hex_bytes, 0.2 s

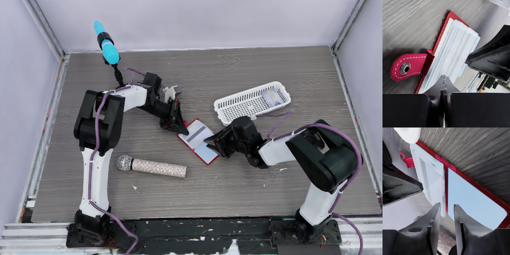R 42 936 467, -53 63 56, 43 77 -46, 16. L -41 937 514, 79 60 -11, 60 -80 -5, 0. Camera 960, -2 87 49, 100 2 0

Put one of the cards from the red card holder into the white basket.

7FE7FD805800800800CED7FF7E28058258077FCFFF
